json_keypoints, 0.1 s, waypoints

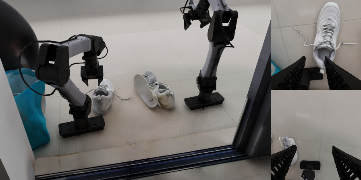R 273 -356 307, 42 2 -91, 1 -100 -2, 94. L 161 222 127, 23 -1 -97, -18 -98 -4, 51. Camera -857 335 778, 79 -25 -57, -31 -95 0
{"right": {"points": [222.3, -359.3, 415.8, 272.7, -299.3, 308.4, 273.4, -413.3, 305.7]}, "left": {"points": [133.7, 222.3, 244.3, 154.7, 186.8, 126.2, 167.6, 256.4, 128.8]}}

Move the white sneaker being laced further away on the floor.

{"left": {"points": [155.7, 215.6, 221.6, 150.0, 185.1, 100.5, 164.5, 254.0, 102.9]}}
